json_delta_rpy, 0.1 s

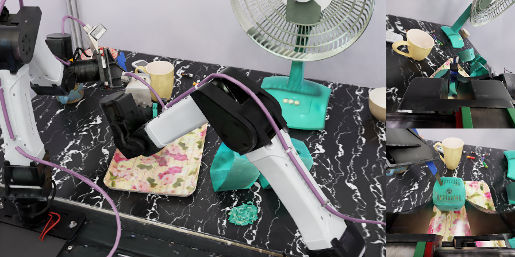R 313 191 72, 94 23 -25, 23 -97 0, 83. L 385 245 141, 64 -76 -10, -60 -57 56, 11. Camera -475 -183 714, 76 23 -61, 30 -95 0

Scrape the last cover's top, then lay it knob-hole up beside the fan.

{"right": {"grip": 0.49}, "left": {"position": {"x": -0.7, "y": 2.3, "z": 0.0}, "rotation": {"roll": -0.2, "pitch": -0.2, "yaw": 0.2}, "grip": 0.00}}
